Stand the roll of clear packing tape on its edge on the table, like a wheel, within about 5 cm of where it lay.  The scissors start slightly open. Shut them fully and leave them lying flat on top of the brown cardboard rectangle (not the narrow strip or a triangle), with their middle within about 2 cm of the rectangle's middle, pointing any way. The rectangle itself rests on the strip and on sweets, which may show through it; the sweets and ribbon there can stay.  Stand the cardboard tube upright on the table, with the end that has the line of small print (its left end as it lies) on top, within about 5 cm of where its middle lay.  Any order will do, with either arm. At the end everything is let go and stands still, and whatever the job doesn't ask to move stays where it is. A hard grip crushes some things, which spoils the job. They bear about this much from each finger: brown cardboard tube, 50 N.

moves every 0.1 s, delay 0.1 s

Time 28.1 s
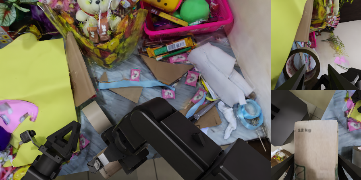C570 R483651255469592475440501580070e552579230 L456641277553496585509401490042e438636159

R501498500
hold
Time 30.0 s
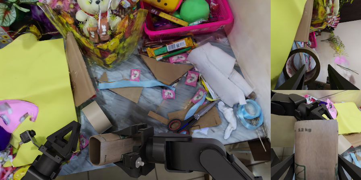C570 R481636260408535515505471596070e584605206 L456641277553496585509401490042e438636159

R498501495500514523500
R499503496499514522500
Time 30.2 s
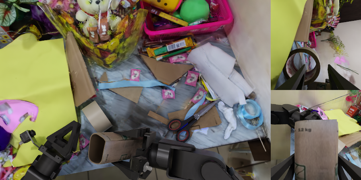C570 R482635260405518526520472594070e585611200 L456641277553496585509401490042e438636159

R497505496499514522500
R494504495500514523500
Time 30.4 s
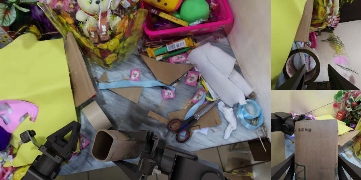C570 R484635262407503537535476590070e584617193 L456641277553496585509401490042e438636159

R489505494499514524500
R491509495498514523500
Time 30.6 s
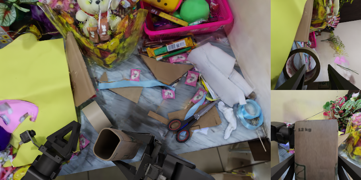C570 R483632261412485546548482586070e580622188 L456641277553496585509401490042e438636159

R494514497497514521500
R495515498497513520500
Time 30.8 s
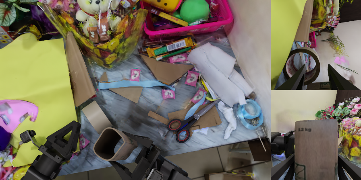C570 R483632261421471554559490580070e575626183 L456641277553496585509401490042e438636159

R493521497497509513500
R493527498496505507500
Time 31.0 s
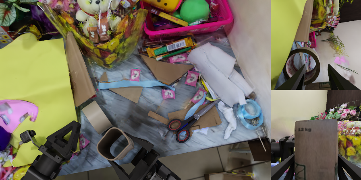C570 R482634261429462559565497576070e570629181 L456641277553496585509401490042e438636159

R496527498497502502500
R497525498497501499500
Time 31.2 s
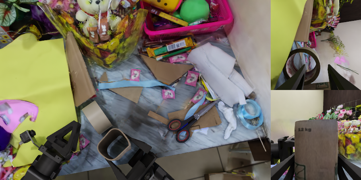C570 R483637262431461561566499575070e568629180 L456641277553496585509401490042e438636159

R496515497
R493508496
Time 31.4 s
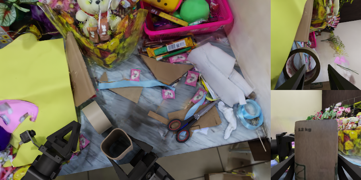C570 R484640262431462562567499574070e567629180 L456641277553496585509401490042e438636159

R492505496
R492505496
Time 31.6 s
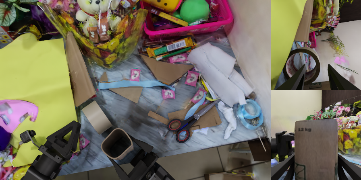C570 R484640262431462562567499574070e567629180 L456641277553496585509401490042e438636159

R492505496
R494504497
